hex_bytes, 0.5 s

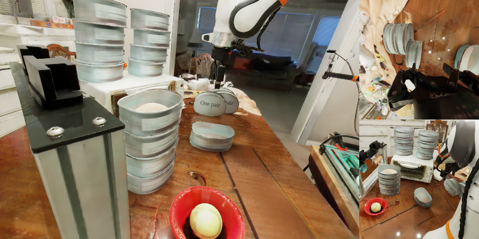R 181 180 770, 7 98 19, -4 19 -98, 88. Camera 363, 4 44 90, 100 -10 0

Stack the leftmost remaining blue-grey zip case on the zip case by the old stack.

8116598926EF77E7E4000
